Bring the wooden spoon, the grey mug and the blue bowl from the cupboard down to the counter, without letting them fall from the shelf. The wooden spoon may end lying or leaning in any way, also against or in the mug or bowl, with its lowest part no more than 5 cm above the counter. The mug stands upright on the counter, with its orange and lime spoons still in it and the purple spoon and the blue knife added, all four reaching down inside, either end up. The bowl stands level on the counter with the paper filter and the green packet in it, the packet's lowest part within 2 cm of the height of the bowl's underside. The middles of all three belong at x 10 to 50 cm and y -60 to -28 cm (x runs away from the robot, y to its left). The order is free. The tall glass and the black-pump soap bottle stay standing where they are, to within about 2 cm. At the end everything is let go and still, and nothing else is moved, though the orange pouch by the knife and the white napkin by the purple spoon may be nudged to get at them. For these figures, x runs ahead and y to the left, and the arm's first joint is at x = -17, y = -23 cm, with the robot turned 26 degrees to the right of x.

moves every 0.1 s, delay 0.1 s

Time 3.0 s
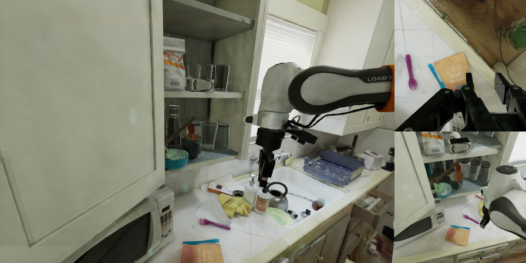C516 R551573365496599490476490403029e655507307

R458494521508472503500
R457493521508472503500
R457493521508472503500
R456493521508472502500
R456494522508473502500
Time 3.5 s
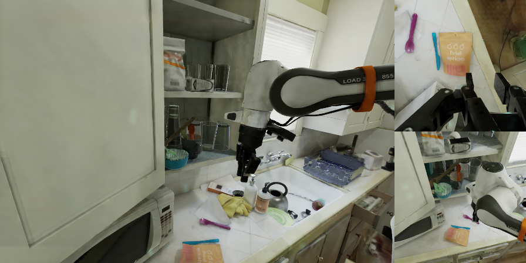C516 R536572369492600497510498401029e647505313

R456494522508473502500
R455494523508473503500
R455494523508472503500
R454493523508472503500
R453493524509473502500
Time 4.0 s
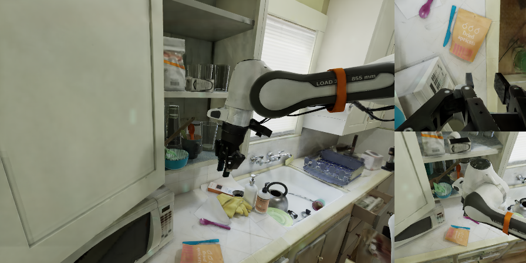C516 R521572375487599503542508410029e638504318

R452492525510473502500
R451492527510475502500
R451491529511476502500
R458491527509481501500
R463490528508486500500
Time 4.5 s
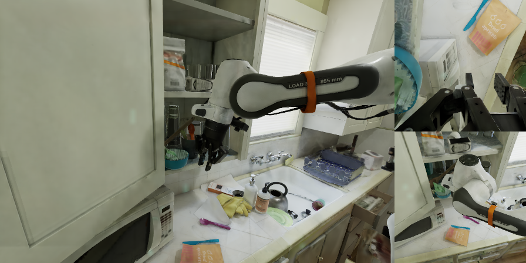C516 R506570381481598508567519428029e627505323

R467490528508489499500
R470490528507492499500
R474491525506493499500
R479492520505495499500
R483493518504496499500
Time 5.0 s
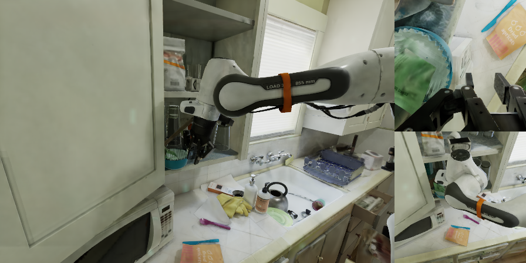C516 R496568389479597513575524438029e618507328

R487494517504498499500
R489494516503498499500
R490495516503499499500
R490495515502499498500
R491496515502499498500
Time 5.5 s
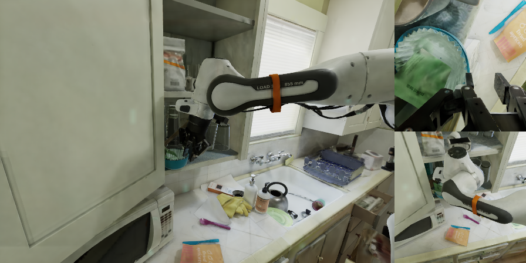C516 R492568392479597514575526439029e614509329

R492496514502498498500
R495496511502498498500
R497496508502499498500
R499496507
R500496506
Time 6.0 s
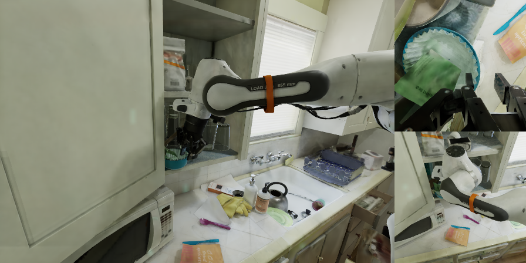C516 R490568394478596515575526440029e612510331

R500496506
R500496506
R500497505
R500498503
hold
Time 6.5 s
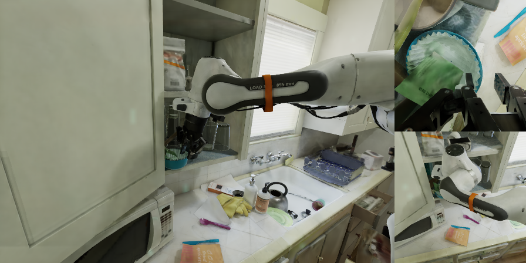C516 R490567396479597516576526440029e611510331

hold
hold
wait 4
R500507501
R499512502
R498513502
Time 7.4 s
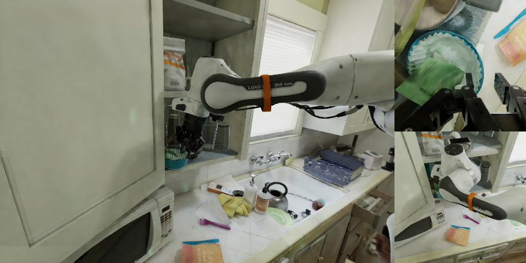C516 R490567396480597516576526440029e610510331

R497515502
R497515502
R497514502
R497513502
R497513502
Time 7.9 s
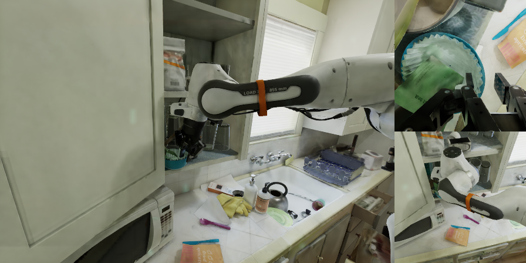C516 R489571397482597515576524440029e609511332

R497513502
R497513503
R498510502
R498507502
R499504501
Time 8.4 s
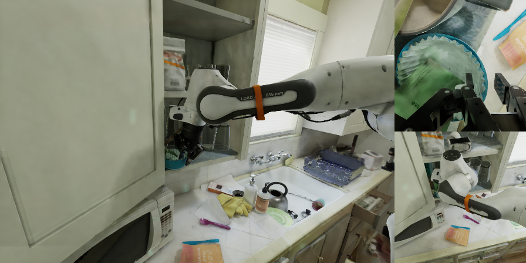C516 R488575397482597515576524440029e608511332

R499503501
R499503501
R499503501500500502471
R500503500500500502471
R501501500500500501474
